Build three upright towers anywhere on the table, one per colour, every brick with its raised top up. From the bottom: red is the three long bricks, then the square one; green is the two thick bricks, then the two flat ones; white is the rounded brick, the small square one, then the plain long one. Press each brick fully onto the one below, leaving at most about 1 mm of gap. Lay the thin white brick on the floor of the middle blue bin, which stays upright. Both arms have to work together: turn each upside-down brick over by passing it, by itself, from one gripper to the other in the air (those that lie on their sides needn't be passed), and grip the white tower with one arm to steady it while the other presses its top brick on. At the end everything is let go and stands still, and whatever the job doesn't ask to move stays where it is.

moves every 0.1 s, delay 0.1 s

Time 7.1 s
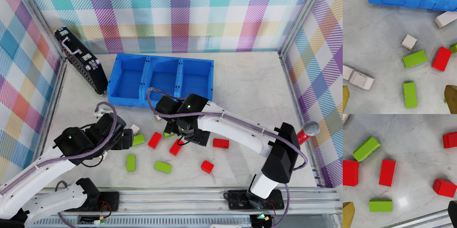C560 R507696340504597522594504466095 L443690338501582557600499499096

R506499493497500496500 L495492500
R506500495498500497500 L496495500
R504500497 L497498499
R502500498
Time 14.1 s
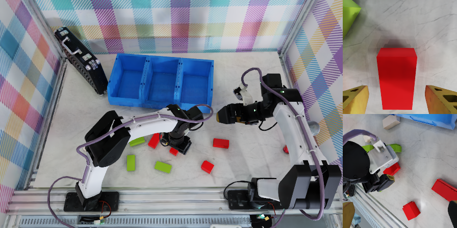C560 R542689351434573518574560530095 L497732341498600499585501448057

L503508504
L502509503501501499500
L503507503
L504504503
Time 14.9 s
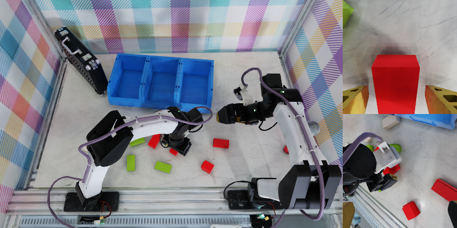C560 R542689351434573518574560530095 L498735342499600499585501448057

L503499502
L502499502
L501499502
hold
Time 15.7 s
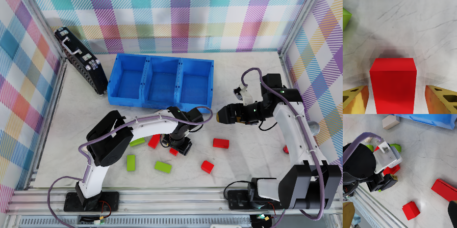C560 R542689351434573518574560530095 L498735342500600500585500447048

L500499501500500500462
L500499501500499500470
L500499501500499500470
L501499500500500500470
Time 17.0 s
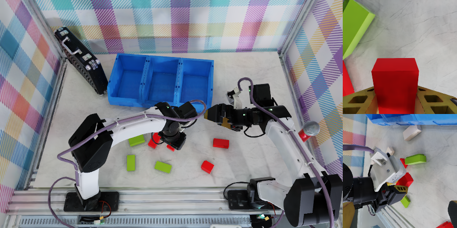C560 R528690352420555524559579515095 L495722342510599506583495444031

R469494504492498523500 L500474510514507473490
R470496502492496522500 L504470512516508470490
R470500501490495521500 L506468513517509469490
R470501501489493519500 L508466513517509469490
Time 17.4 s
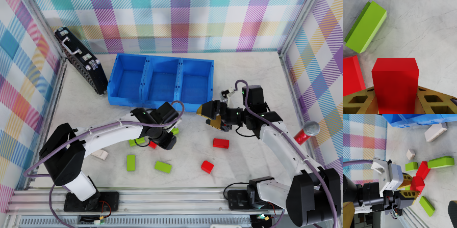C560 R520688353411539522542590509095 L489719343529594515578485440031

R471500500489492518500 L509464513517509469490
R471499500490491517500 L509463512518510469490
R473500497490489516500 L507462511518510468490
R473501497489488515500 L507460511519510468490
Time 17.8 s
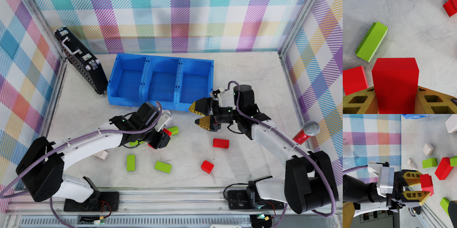C560 R510688355404525512525597499095 L486714345553581524570474433031

R474501496489487514500 L507458511520510468490
R475502494489486513500 L507456509521511468490
R475501493489485512500 L506454508521512468490
R476500492489484510500 L505453508522512468490
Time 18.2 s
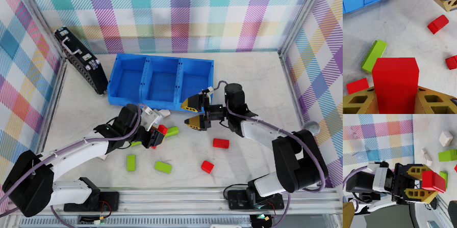C560 R503689356401515501515598489095 L484710347569566529561468428031

R476498493490483509500 L505451507523512468490
R476495494492484508500 L504450505524512468490
R476493495495485507500 L503448503524512469490
R483495494497489505500 L504452501521511474490
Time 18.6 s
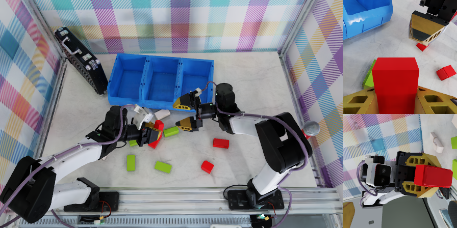C560 R495689356401506485509597478095 L481704350585541533548464420031

R486497493498491504500 L504454499520510476490
R488499494498493503500 L502460498517509479490
R487502495498493502500 L499466497515508480490
R489504495498494501500 L499469497513507483490
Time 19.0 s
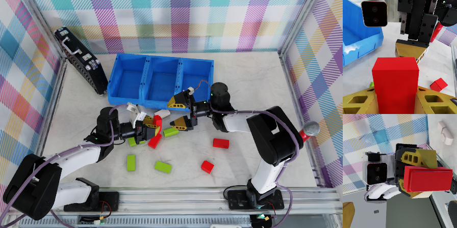C560 R491687355402503479508597476095 L481698352592524532539466414031

R490504495499496501500 L499470496512507485490
R490506495499496501500 L499470495512506486490
R489507496499497501500 L497472495512506487490
R489507497 L497475494511505488490
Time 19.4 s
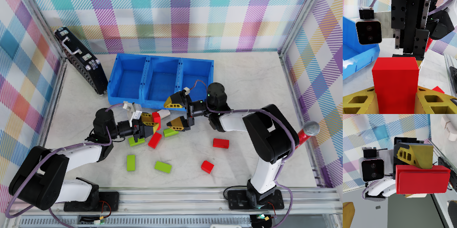C560 R488687354403501475508596475095 L481695353595512530532468411031

R492506498 L497478494509504490490
R495506499 L498480492508504493490
R497507500 L499483492507503495490
R497508500 L499486493506503496490
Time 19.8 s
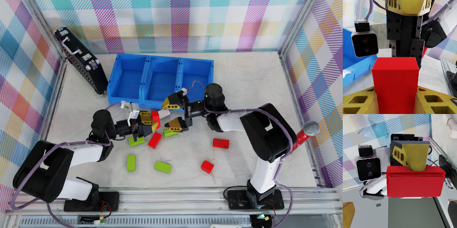C560 R487687353404501473508596474095 L481692353596505528529470409031

R497508500 L498487494505502496490
R497508500 L498488494505502496490
R497507500 L498490495504502497490
R498504500 L499491496504501498490
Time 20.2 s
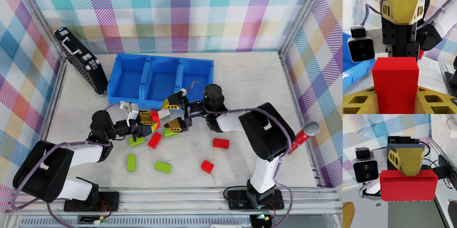C560 R486688353404501473508596474095 L481691352596503527527471408031

L500493498503500498490
L500495499
L500497499
hold
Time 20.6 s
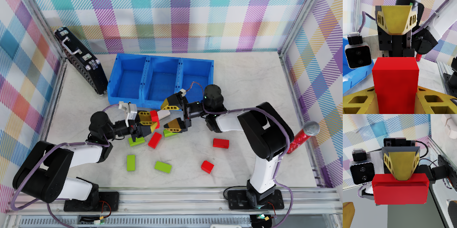C560 R486688353404500473508597475095 L480689351596500526525473407031

hold
hold
hold
hold
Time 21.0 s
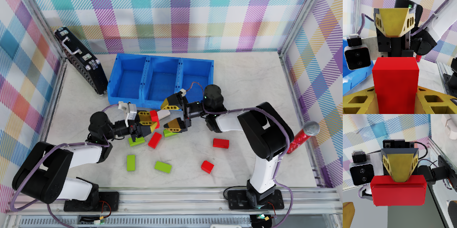C560 R486688353404500473507596475095 L480689351596500526525473407031

L500502501
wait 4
R497499497
R494497494500501498500
R489497494
R488497495
R489493497
R493491499
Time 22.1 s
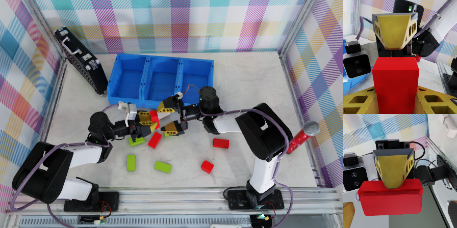C560 R482690351404502473510596472095 L480689351596500526525473407031

R494490501503501501500
R493489501503501502500
R492489500503500502500
R491490499503500501500
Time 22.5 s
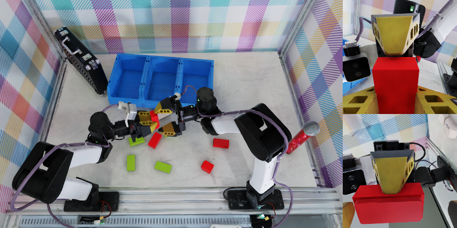C560 R480690350404502474510596472095 L480689351596500527526473407031

R492491501503500501500
R495492502
R497494503
R499495503
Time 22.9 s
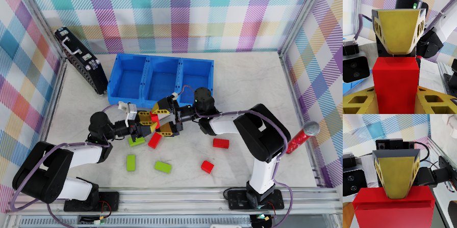C560 R478689350404502473509596474095 L480689351596500527526473407031

R499495502
R499495502
R499495502
R499495502
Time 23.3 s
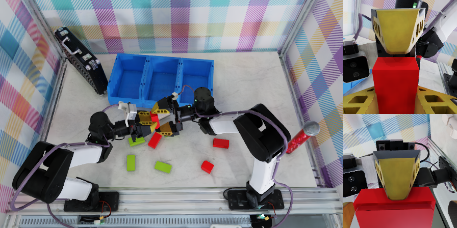C560 R478689350404502474509596474095 L480689351596500527526473407031

R500496501
R500497500
R501497499
R501497499
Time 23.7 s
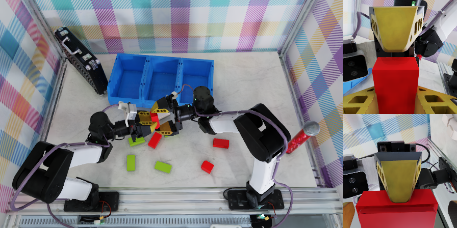C560 R477689350404503474510596474095 L480689351596500527526473407031

R501496499
R501497499
R501496499
R501497500
R501497499
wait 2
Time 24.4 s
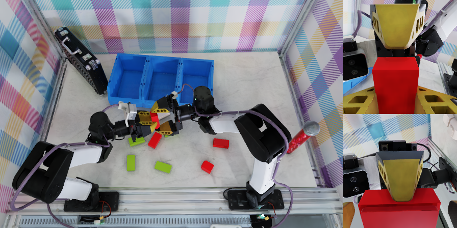C560 R478688350404502474509596475095 L480689351596500527526473407031

hold
hold
hold
R500501500500500500460
R500501500500500500460
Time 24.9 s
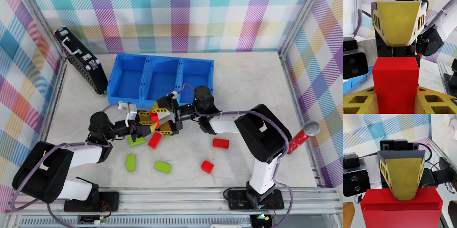C560 R478688350404502474509596475086 L480689351596500527526473407031

R500501500500500500460
R500501500500500500460
R500501500500500500460
R500501500500500500460
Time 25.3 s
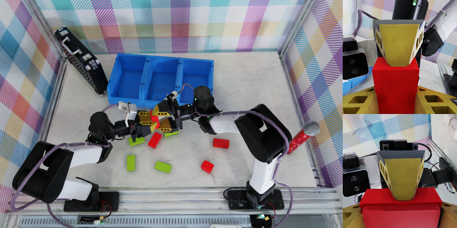C560 R478688350404502474509596475063 L480689351596500527526473407031

L500500500499501501523
L500500500499501501523
L500500500499501501520
hold
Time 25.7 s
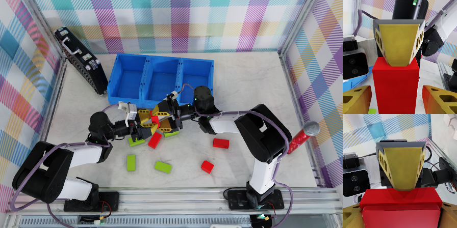C560 R478688350404502474509596475063 L480689351596500527526473407052

hold
L501498500
R508501502500501500490 L493497498
R516502503500502499490 L485496496
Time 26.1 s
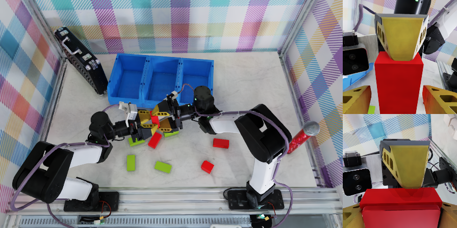C560 R478688350404502474509596475063 L480690351596502527526470408052

R527507503499506497490 L480497495502501505500
R535510502500510494490 L480503493500503510500
R537515499499514490490 L487509494496504517500
R535521497499517486490 L492514498494505522500
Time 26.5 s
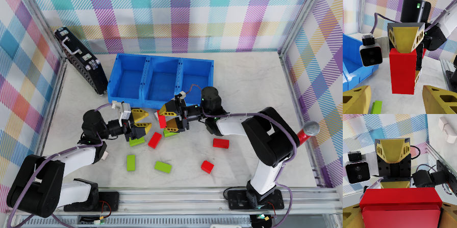C560 R485688351402505481509596475063 L474687352596505529529476407052

R533528497498518482490 L495519500491505526500
R533534499498519479490 L494526498489505528500
R534538499497518476490 L492530497488503529500
R536541498497516473490 L491532497488502530500
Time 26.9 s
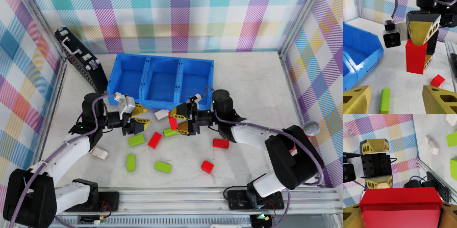C560 R496691350402520502519596477063 L473686354593529525531482406052

R536542496496514471490 L491533497488502531500
R537542494496512470490 L491531496488503531500
R537540493496510470490 L492527495489504531500
R537534493497508470490 L491525496490504531500
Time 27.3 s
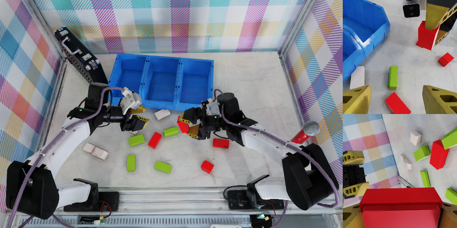C560 R504698350410541514536590474063 L471690356583552522534484408052

R536528494498505470490 L491523496491503531496
R535523495499503470490 L490522496491503531500
R535522494498501470490 L489521496491503531500
R536523492497500469490 L488521498491503531500
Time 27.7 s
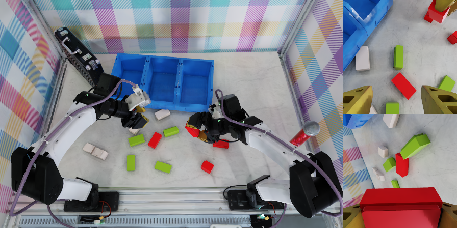C560 R514707349427566519560575472063 L470694358563576515535489407049

R536522491496498469490 L487520498491502531500
R536522490495496469490 L486519497491502531500
R536524490494494470490 L486518497491502531500
R536525488492493469490 L485517497491502531500
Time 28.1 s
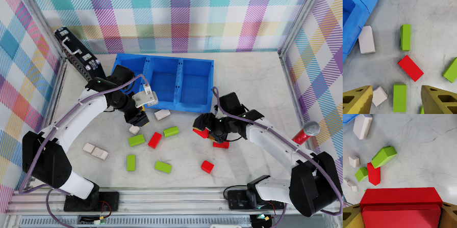C560 R522710349445581520577559473063 L469697360544589511535494407049

R536524487491492470490 L485516497492502531500
R535522487491490470490 L484516496491502531500
R534520486490489471490 L484514495492502529500
R533519485489488471490 L484513495492501526500
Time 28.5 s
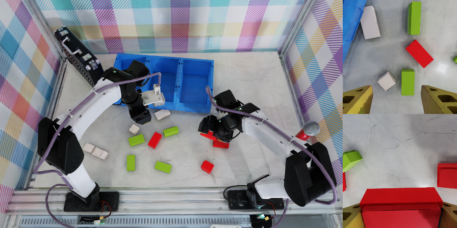C560 R530716349466593514591536477063 L468699362520598506533500406049

R531518486490489475490 L485510492493500519500
R528517487490491478490 L487508492494499514500
R525514488491494482490 L489506491495498509500
R520510490492496486490 L493506492495498507500
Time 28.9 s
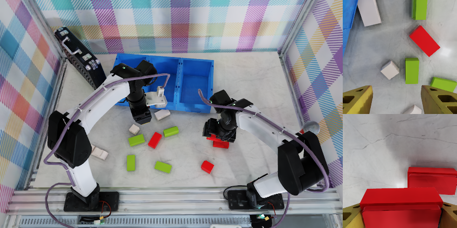C560 R537722348487599506598514485063 L465701362505600503531502405049

R516508491494497489490 L495506493496498506500
R514508492494498491490 L496506493496498505500
R514510492494499492490 L497505494496498504500
R514511492493500493490 L498503496497499503500
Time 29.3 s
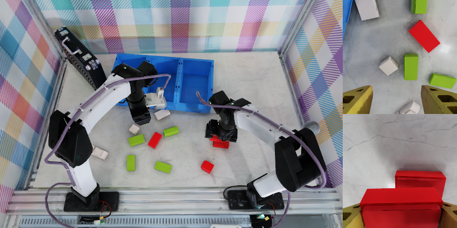C560 R540723348492600506599508487063 L465702361502600502532501405049

R514512492494501493490 L499501498
R512511491494501494490
R511510491494501494490
R510510491494501495490
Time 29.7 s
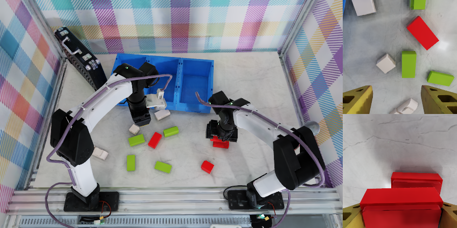C560 R540724348495600506599506488063 L464702360500600499533499406049

R510510491494501495490
R509510491494501495490
R509509490494501495490
R508508491494501496490
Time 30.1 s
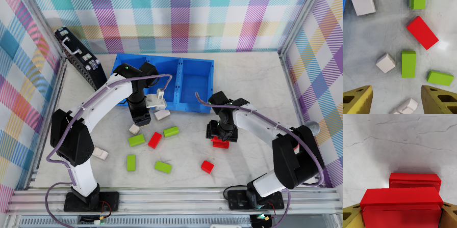C560 R541725348496600505599504488063 L464702360500600499533499406049

R507505492495501497490
R505503493496500498490
R504501493497500499490
R503500493
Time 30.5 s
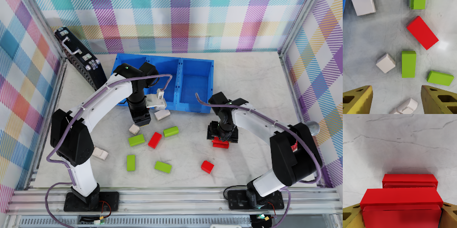C560 R542726347498600503599502487063 L464702361500600499533499406049

R502500495
R500499498
hold
hold
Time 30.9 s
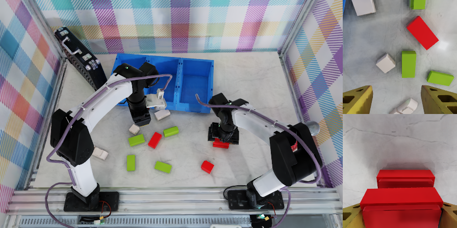C560 R543727346499600500599501487063 L464702361500600499533499406049

R499498501
R499498501
R499498501
R499498501
R499499501
R499499501
hold
R499498501
R499498501
R499499501
hold
R500501501500501500490
R501504502500501499490
R503507503501502498490
R503508503
R503508503
R502507504
R502506505
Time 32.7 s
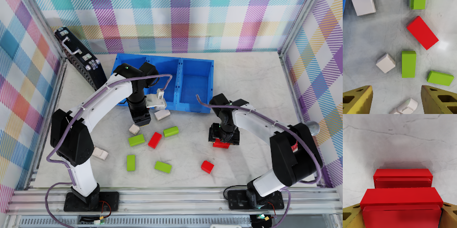C560 R544727345500600500599500487063 L464702361500600499533499406049

R501506505
R501505505
R501504504
R501504502
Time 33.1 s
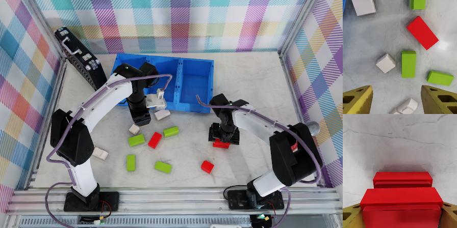C560 R544728346500600501599500486063 L464702361500600499533499406049

R501503501
hold
hold
hold
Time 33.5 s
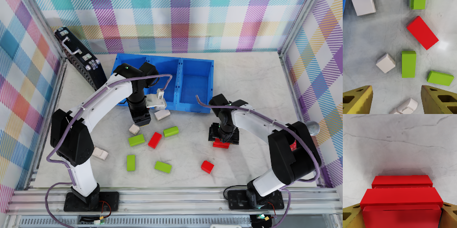C560 R544729347501600502599499486063 L464702361500600499533499406049

hold
R500502499
R500504498499500499490
R501506497498500499490
R502507496497500499490
R502508494496500499490
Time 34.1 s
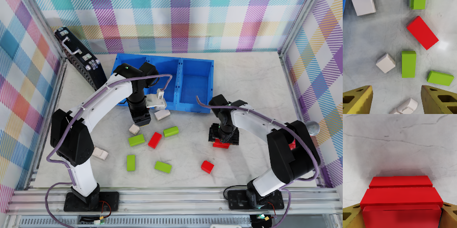C560 R544729347502600501599499485063 L464702361500600499533499406049

R503511491495500498490
R504514488494500498490
R505517486493500497490
R506517484492500497490
R508520481491500496490
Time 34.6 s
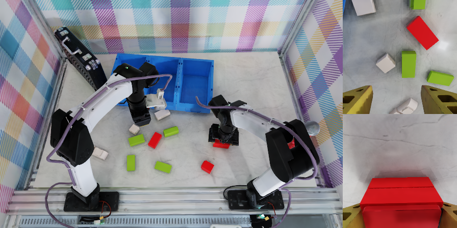C560 R544730346502600500599498485063 L464702361500600499533499406049

R508519481491500496490
R508519481491500496490
R505513488494500498490
R502507493497500499490
R501504496499500500490
R499499501501500500490
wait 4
R499500500501500500530
R499500500501500500530
R499500500501500500526
hold
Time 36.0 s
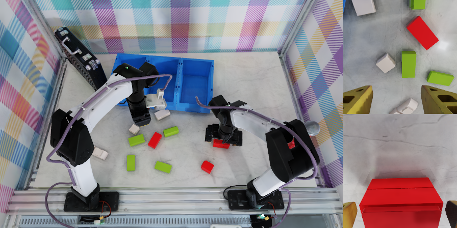C560 R544731346502600500599498484091 L464702361500600499533499406049

hold
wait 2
R500493500 L510507501
R500487500 L519514501
R500476501500499501500 L530521501
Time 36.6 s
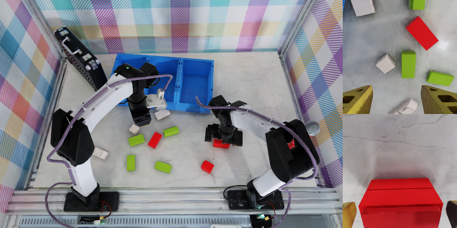C560 R545731346502600500599498484091 L465703360500600499532499405049

R499466501501499502500 L536524502
R498462502501498502500 L532521504502497499500
R498457500503497505500 L533520506502496498500
R499454498502495506500 L533520506502496498500
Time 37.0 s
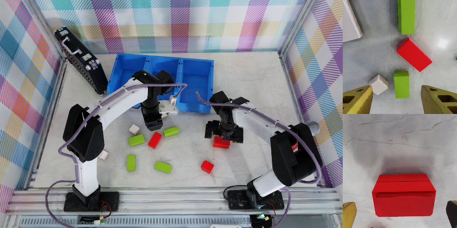C560 R544723348500600504599500484091 L477712359498600498529498404049

R499454497502494507500 L533520506502496498500
R497450499504492510500 L530522504502497499500
R495449498504491513500 L527522504502496499500
R495451497504490514500 L523521505502496498500
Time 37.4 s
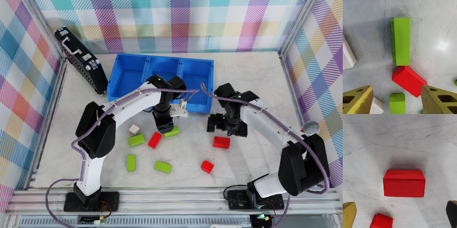C560 R544712350495599510599506487091 L485718360499600498530499404049

R493451498505490514500 L517518505502496498500
R492455497505489514500 L512514505501497499500
R491459496504490513500 L508511504501497499500
R492463496504491512500 L506510503
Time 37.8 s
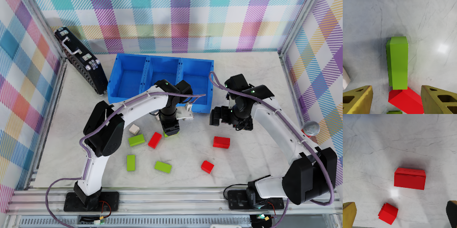C560 R545699352483597516598518494091 L491724361499600499531499405049

R492470495503492509500 L504507501
R492473495503492509500 L503505501
R492475496503493508500 L501505500
R493475497503494508500 L500505500
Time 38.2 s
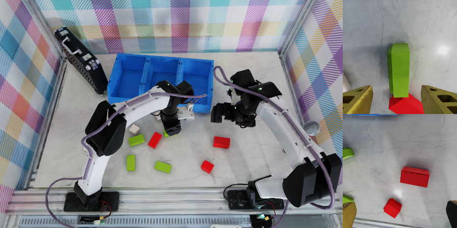C560 R544694352478596517597522498091 L492725361500600500531500405049

R493475497504494508500 L500505499
R493475497504494508500 L500505499
R494475497504495508500 L499504499
R493475498504495508500 L499503499
